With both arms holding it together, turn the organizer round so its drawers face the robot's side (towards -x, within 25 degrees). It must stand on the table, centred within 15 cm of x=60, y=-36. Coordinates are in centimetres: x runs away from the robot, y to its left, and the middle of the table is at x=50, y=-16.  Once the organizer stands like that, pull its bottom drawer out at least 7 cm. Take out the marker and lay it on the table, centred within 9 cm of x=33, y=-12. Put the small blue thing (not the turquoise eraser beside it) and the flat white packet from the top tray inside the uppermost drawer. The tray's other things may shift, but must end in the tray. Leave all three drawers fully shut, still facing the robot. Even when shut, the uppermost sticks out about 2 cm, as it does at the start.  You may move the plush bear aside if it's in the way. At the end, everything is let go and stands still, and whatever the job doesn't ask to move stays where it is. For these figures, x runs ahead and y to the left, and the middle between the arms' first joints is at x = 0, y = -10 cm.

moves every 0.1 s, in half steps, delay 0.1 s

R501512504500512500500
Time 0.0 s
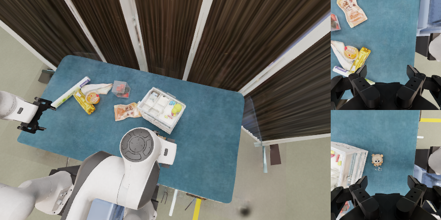C573 R488663257502600500477500403085e456580143 L369663292499600501471501404085e336579177

R502526509500524500500
R502550515500542500500
R502564521500556500500
R503568524502558501500
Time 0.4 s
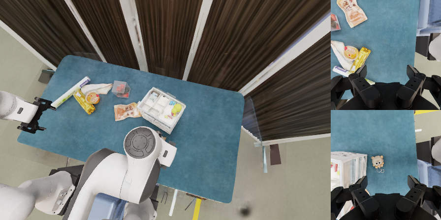C573 R488670258502600499454500411085e455578147 L369663292499600501471501404085e336579177

R501566523502558501500
R502566521500560500500
R502566521501560498500
R503566524501558498500
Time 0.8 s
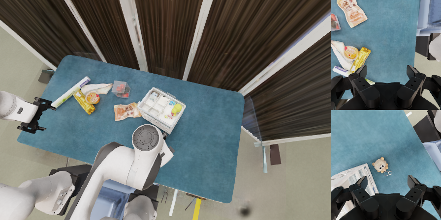C573 R489683262501600499420500440085e454575158 L369663292499600501471501404085e336579177

R502566521502558501500
R502566521502558501500
R503568524502558501500
R502568521500560500500
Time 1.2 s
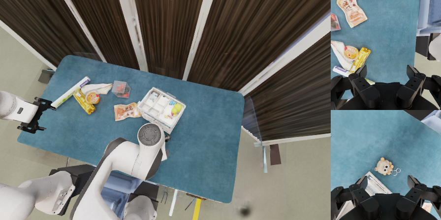C573 R490696266500600500402500479085e457572171 L369663292499600501471501404085e336579177

R501566523500560500500
R503564524501558498500
R503564524501558498500
R503554518500546500500
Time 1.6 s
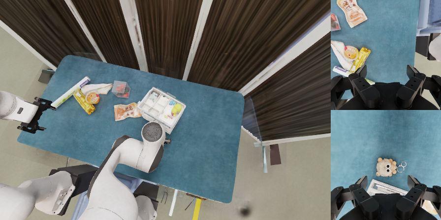C573 R490710270500600500403500524085e463572185 L369663292499600501471501404085e336579177

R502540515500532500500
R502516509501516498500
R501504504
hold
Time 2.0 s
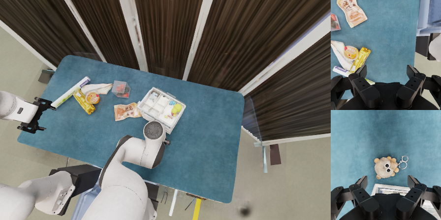C573 R490717273500600500409501542085e468573193 L369663292499600501471501404085e336579177

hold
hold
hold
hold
